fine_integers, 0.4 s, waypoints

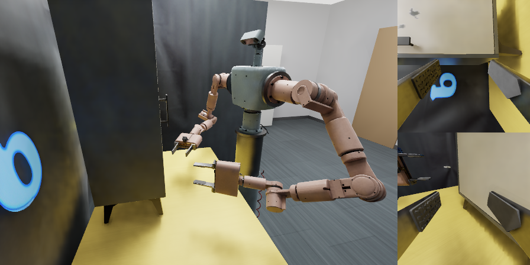R 430 -53 232, 62 77 -15, 78 -63 0, 77. L 427 230 261, 80 -60 0, 0 0 -100, 81. Camera 675 925 722, -33 -88 -34, -94 35 0
43024,-5260,23186,-18412,-8741,-15749,7706,42735,22972,26052,-8303,16609,-16640,8087

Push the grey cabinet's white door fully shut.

42335,-5545,22977,-18213,-8824,-15516,8162,42736,22973,26050,-8301,16608,-16639,8138
